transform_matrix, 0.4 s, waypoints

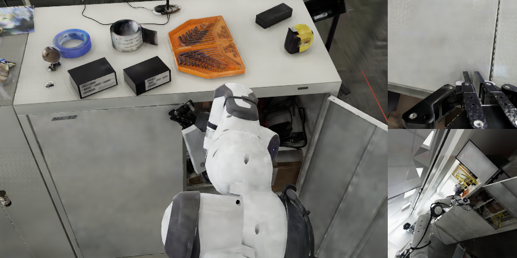R 774 346 -69, 36 87 -34, 13 32 94, 12. Camera -28 6 855, 63 22 -75, 34 -94 0
matrix: -0.924 0.133 0.358 0.774 0.382 0.316 0.868 0.346 0.002 0.939 -0.343 -0.069; gripper: 0.012

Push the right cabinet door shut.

matrix: -0.924 0.133 0.358 0.743 0.382 0.315 0.869 0.282 0.003 0.940 -0.341 -0.049; gripper: 0.072
